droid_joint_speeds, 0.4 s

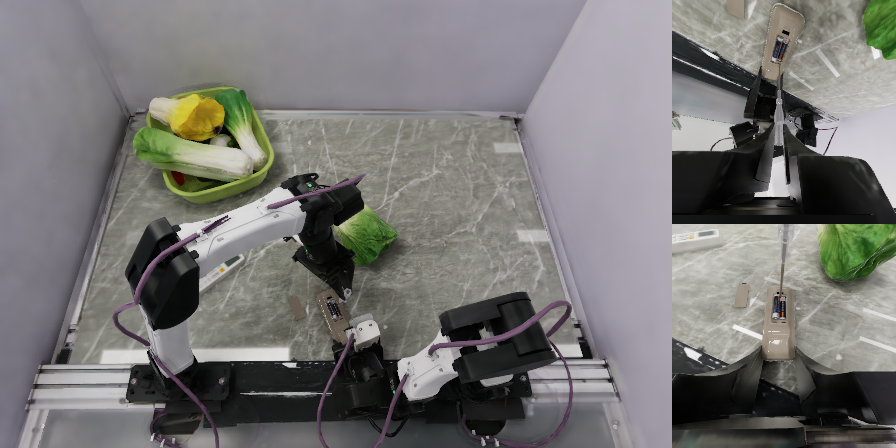R joints 100 100 24 16 68 58, 91 -33 18, 87 37 -32, 39 -92 0, 49. L joints -53 104 88 -73 18 -95, 144 -18 162, -23 -20 -95, 66 -75 0, 14. Camera -191 19 969, 51 -3 -86, -1 -100 3

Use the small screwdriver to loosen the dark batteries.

[0.00, 0.00, 0.00, 0.00, 0.00, 0.00, 0.56, 0.13, 0.03, -0.16, 0.14, 0.27, 0.12, 1.00]
